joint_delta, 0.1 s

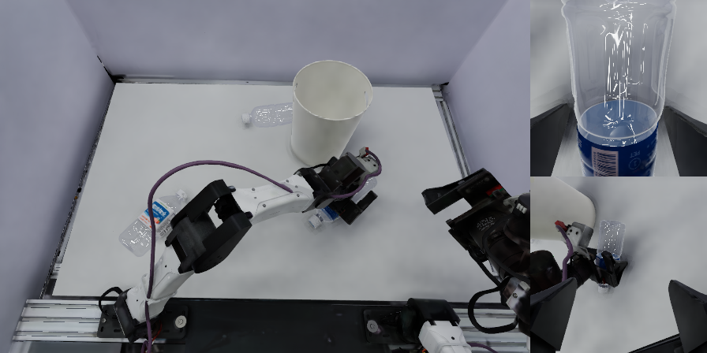R joints -1 37 61 -61 8 42, 190 -308 271, 80 -15 -58, -48 -73 -48, 93. L joints -57 134 102 -17 1 -7, 314 -180 23, 35 -55 -76, -78 -62 9, 93. Camera -27 29 799, 47 0 -88, 2 -100 1

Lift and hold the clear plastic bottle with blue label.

L498502500503499495500
